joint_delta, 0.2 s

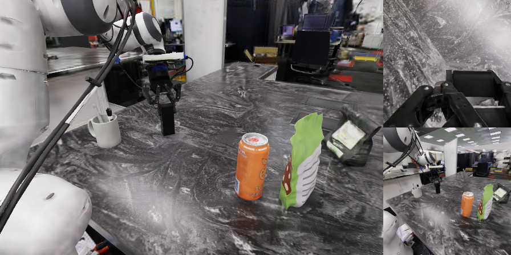R joints 25 20 7 -91 -21 77 -31, 478 176 101, -30 -57 -77, -89 46 1, 47. Camera 15 -350 397, 66 59 -47, 65 -76 -3

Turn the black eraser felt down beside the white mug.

R469356502344555647450460
